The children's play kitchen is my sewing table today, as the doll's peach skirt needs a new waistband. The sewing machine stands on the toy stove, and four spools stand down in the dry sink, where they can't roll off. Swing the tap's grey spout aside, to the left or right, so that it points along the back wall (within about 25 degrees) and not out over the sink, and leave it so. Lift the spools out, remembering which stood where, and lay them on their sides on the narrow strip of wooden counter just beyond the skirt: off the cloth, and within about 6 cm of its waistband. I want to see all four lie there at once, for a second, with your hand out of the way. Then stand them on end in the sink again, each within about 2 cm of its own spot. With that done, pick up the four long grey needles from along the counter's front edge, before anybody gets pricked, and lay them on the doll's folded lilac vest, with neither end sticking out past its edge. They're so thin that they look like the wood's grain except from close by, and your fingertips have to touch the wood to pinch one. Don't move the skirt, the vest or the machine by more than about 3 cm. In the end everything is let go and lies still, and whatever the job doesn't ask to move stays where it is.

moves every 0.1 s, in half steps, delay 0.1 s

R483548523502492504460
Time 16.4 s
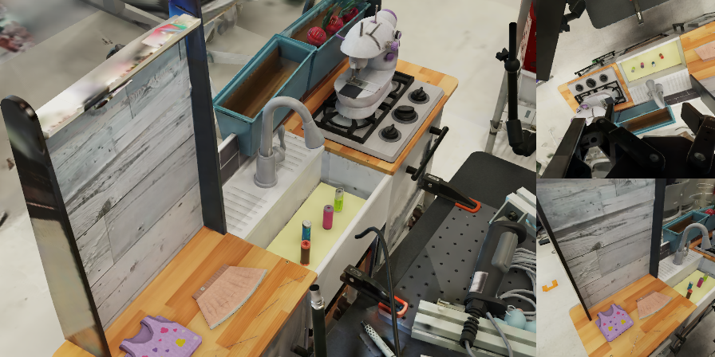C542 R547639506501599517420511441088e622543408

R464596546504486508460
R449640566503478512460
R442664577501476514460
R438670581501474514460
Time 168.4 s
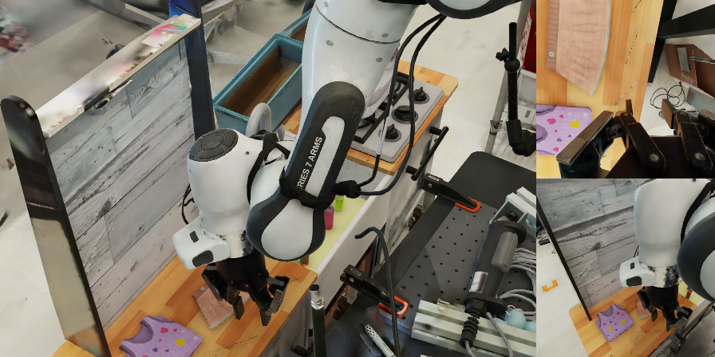C542 R491745431513599494593486466045e553588436

R456502450505464510500e495526520
R458500456507468510500e495524518
R464500462508474508500e495524516
R470502468508478508500e495522516
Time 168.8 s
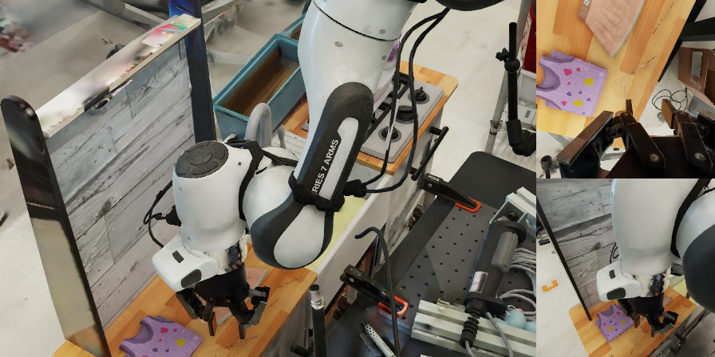C542 R482741422505600496599495486045e554589439

R477506477508484506500e495522512
R487510485508488502500e494520510
R496516492506494500500e494520506
R506520498506498496500e492518504
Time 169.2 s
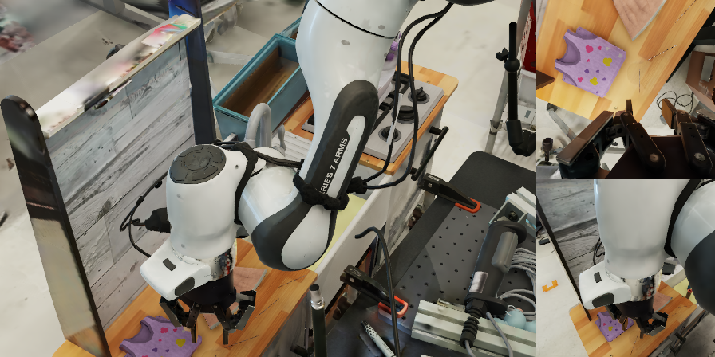C542 R476738417499600497600501496045e554590441

R512524503506500496500
R514524505506502494500
R514526505506502494500
R514524503506502494500
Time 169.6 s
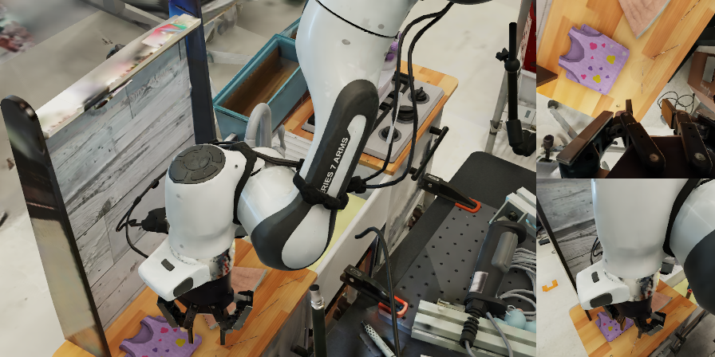C542 R475738417498600497600502498045e554590441

R514522503506502494500
R508516502504502496500
R504508502
hold
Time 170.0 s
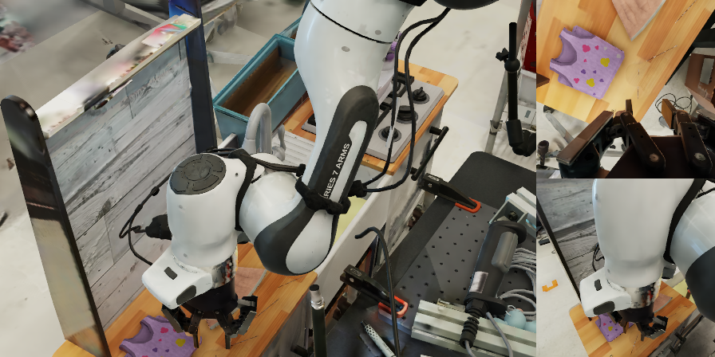C542 R477741417500600499600500497045e554592442

hold
R500496500
R500496498
hold
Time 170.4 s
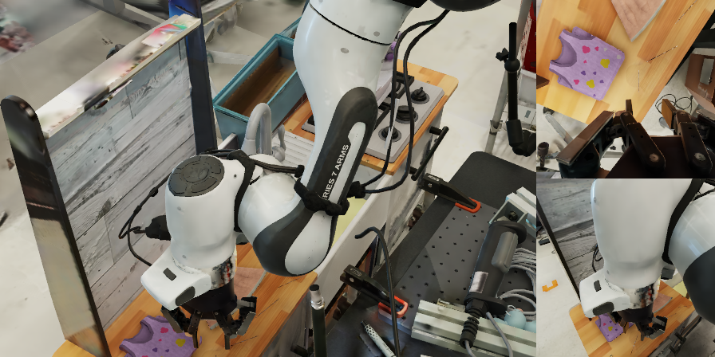C542 R477742417500600499600500496045e553593442

hold
R502496502
R502496504
R502496504
R502496504
R502526506502498500477
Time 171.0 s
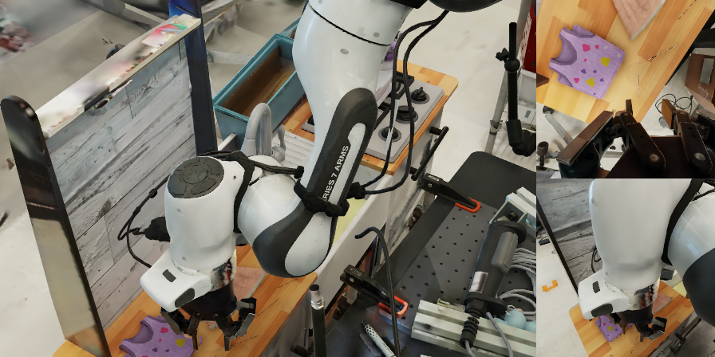C542 R477742417500600499600500497045e553593441

R501556510502498500477
R500582510500496500480
R494604504498496502490
R488598497
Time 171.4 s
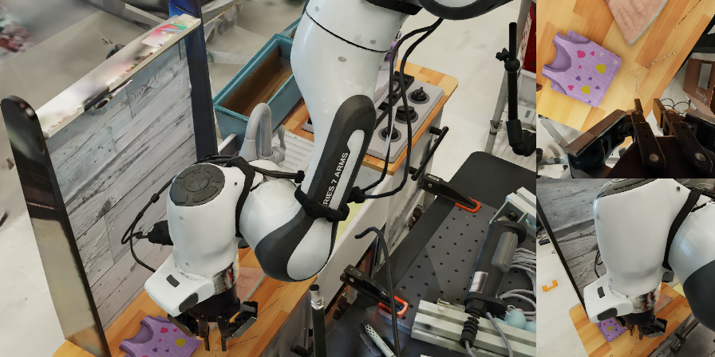C542 R479746419502600502600498498022e552595441

R484586493494498504500
R482564491494498506500
R480548491496498506500
R482536491496498506500
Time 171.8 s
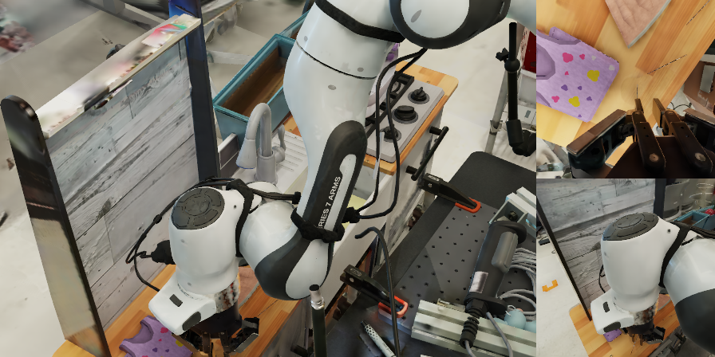C542 R479756420503600502600497498021e549603441

R484530491496498506500
R486526491496498506500
R488524491496498506500
R490522492496498506500
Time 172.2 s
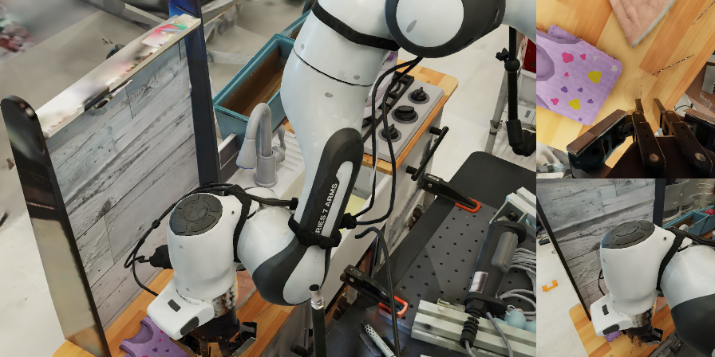C542 R478759420503600502600497498021e548606440

R490520492496498506500
R490518492496498506500
R490518492496500506500
R490520492496500506500
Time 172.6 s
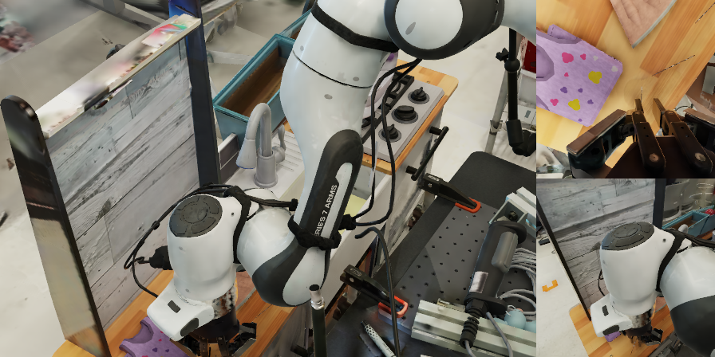C542 R478759420503600502600497499021e548606440

R492522494496500504500
R496518496
R496510498
R500500500
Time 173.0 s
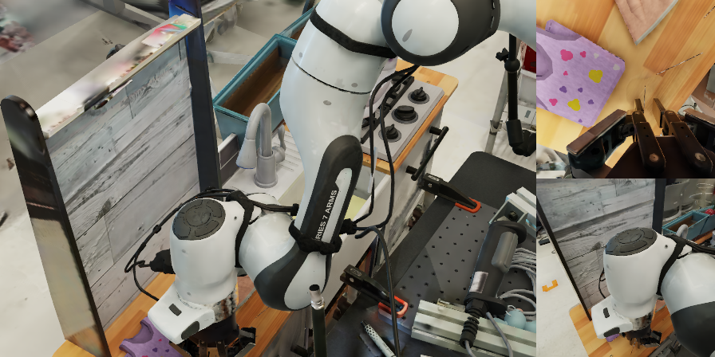C542 R477761419501600500600499499021e547608440

hold
hold
hold
R500502500
R502504500
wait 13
R502502500500500498478
R502502500500500498478
